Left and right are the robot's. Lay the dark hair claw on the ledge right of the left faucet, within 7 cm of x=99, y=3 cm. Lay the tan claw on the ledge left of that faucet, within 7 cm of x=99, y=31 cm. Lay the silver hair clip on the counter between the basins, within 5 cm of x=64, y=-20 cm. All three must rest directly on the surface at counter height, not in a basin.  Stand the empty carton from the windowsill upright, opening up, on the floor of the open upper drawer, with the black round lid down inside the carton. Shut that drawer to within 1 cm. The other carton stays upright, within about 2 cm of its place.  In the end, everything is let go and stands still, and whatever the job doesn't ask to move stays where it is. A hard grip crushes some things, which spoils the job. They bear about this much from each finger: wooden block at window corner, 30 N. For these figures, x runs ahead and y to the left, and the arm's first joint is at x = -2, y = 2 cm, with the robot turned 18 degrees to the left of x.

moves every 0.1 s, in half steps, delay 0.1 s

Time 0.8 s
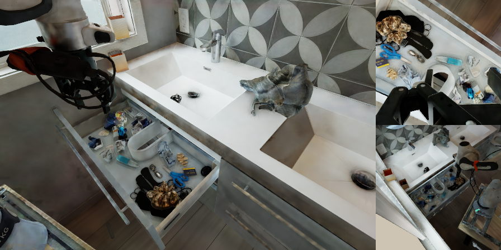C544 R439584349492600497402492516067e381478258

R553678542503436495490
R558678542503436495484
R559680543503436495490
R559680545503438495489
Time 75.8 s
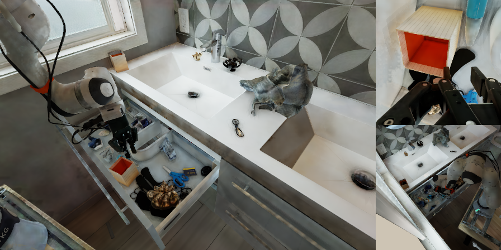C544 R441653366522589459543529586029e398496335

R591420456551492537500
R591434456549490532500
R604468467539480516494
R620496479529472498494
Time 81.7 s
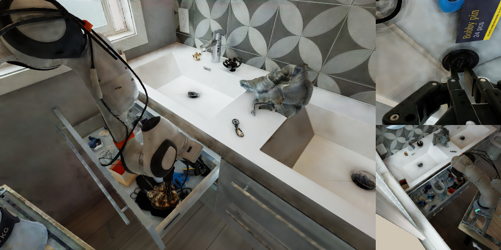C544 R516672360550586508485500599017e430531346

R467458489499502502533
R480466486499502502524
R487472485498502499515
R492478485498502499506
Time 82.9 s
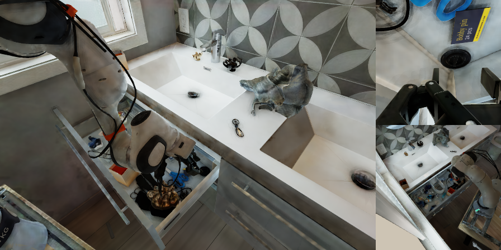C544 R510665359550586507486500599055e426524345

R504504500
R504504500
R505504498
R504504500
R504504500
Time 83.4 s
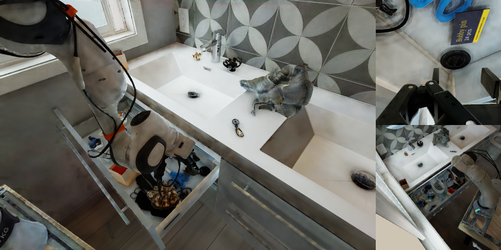C544 R510666359550586507486500599055e426524345

R505504503
R505502503
R505502503
R504502502
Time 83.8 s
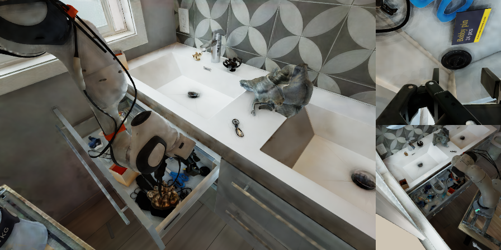C544 R511666359550586507486500599055e426524345

hold
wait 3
R506518501
R514534504
R518542504
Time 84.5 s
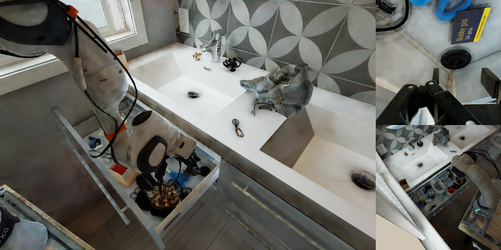C544 R511666359550587507486500599055e427524345

R522544504
R522542504
R522538506
R521534507
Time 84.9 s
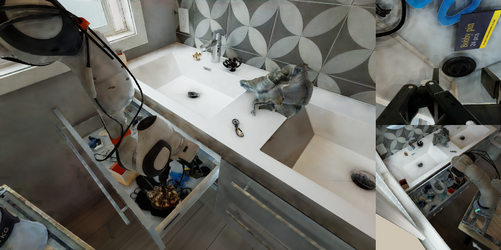C544 R513672359549587506486501599055e429529346

R519530507
R513520506
R509514504
R506508501
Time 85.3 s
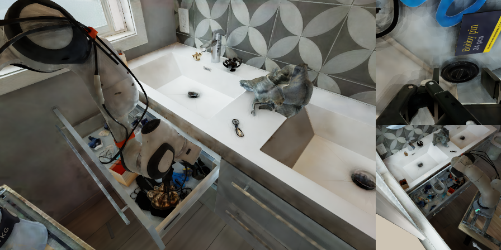C544 R515676360549587507485501599055e431533346

R507504499
R507504499
R507504499
R507504499
R507504499
R507504499
R508504497
R506502496
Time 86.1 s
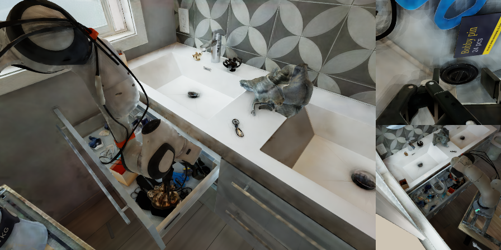C544 R515676361549587507485500599054e431534346

R504502495
R503502493
R503502493
R502502492500500500485
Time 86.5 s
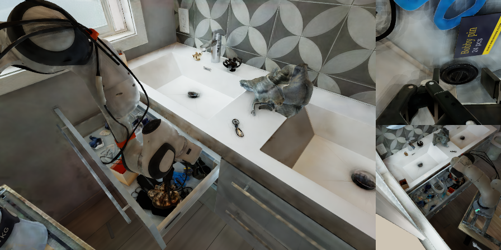C544 R516676361550587507485500599054e431534346

R502502492500500500485
R502504492499500502489
R497504492497498501492
R497504492497498501492
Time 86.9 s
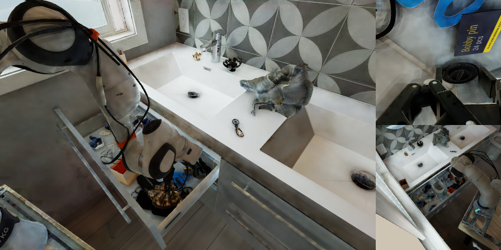C544 R516676361550586508486499599048e432534346

R497504492497498501492
R497504492
R497504492
R497504492
R497504492
R489484490
R481464489
R472446489
R464426488
R461420489
R456424491
R454442494
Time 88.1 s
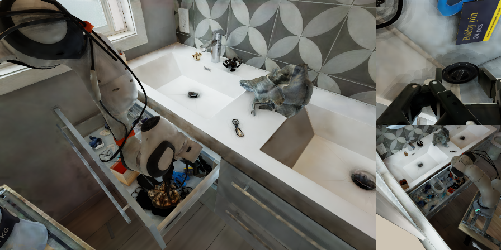C544 R517671360551586508487499599048e430530345

R456458495496496505490
R460468495496496505490
R464474497496494505490
R466476497497494503490
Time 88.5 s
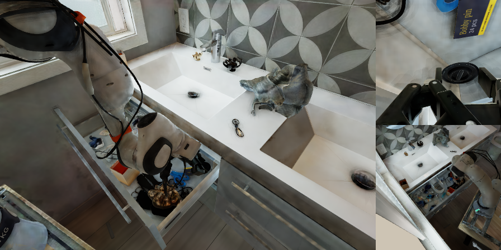C544 R515667360551586508488498599048e429526345

R466476497497494503490
R470478497497494503490
R478482496
R486490496
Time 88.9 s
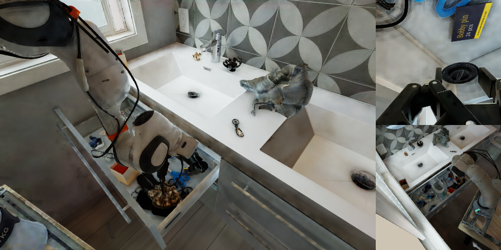C544 R512665360550586508486499599048e427524345

R495496496
hold
R504504500
R506504501
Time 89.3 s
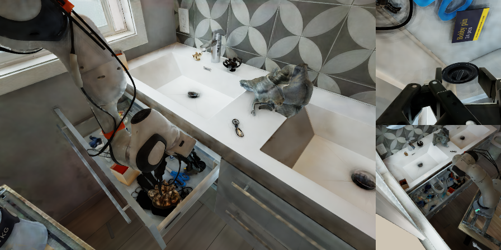C544 R510664359549587508485500599048e426521344

R505504503
R505504503
R505504503
R505504503
R505504503
R505504503
R505504503
R504506502
R503506499
R503504499
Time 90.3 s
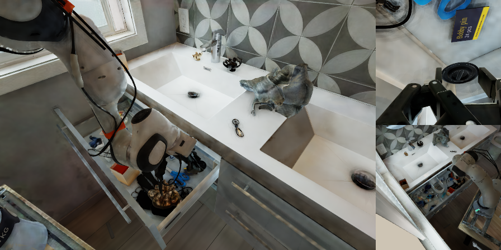C544 R511664359549587508485500599048e426522344

hold
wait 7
R480486500498500504490
R461474498494500508490
R427450495489500515490
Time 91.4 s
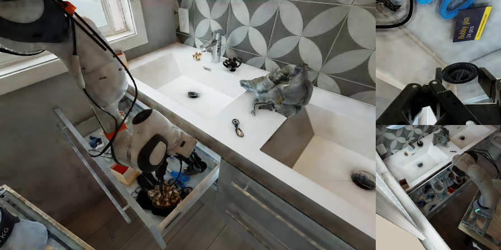C544 R511664359549587507485501599048e426521344

R394426491484498521490
R359404485480498528490
R336392479479496532490
R316402470477494536490
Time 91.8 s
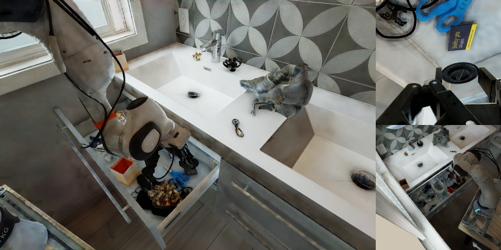C544 R501658359542591501484506599048e420511340

R305416464477494536490
R298438459477494536490
R297454458477494536490
R305464460480494535490
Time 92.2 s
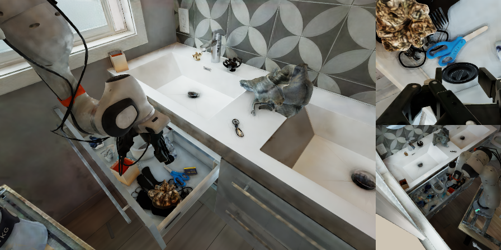C544 R476648357527596489481516597048e408494329

R317468461480496533490
R335472470485498528490
R348478480488500525490
R369486492492502518490
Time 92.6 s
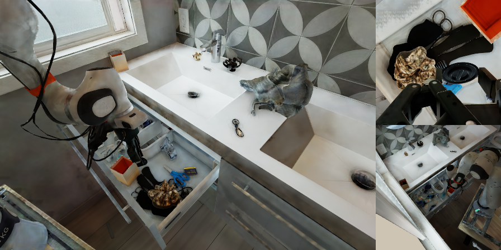C544 R455645353515597480475523594048e401486321

R387494501496504514490
R411498503498504508490
R428502504499504506490
R448500498500506504490
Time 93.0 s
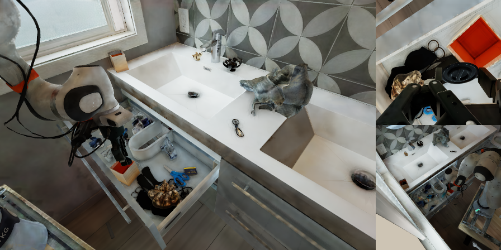C544 R439645353509597477472525593048e398484317

R461496498500506504490
R471496495500506504490
R476494495500506504490
R476494495500506504490
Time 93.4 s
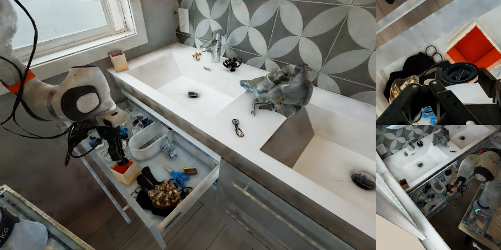C544 R437645353509597476472525593048e397484318

R476494495500504504490
R478494496
R481496498
R490496498
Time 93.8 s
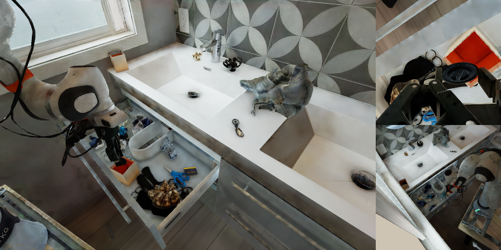C544 R434645353507597476473525593048e397483317

R496498498
hold
hold
R504502500
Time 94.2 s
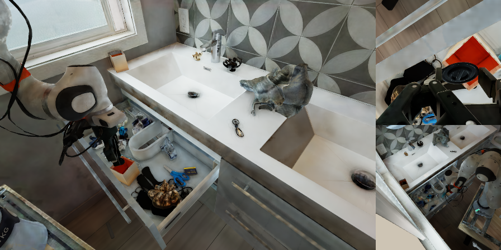C544 R433644353506597477473524593048e397483316

R504502500
R504502500
R504502500
R504502500
R504502500
R504502500
R504518502
R505534504
R504548506
R506558511501496498490
R507556519
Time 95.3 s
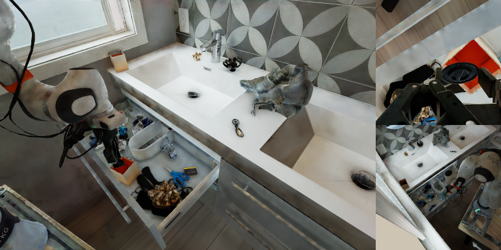C544 R432647352505597476474524593048e396484319

R507550523
R504544529
R504538530
R504536530
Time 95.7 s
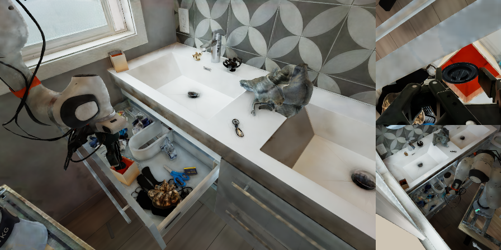C544 R432653354506597476473525593048e397488325

R504536529504498500490
R506540520516498503490
R506546511526498506490
R508544502530498507490
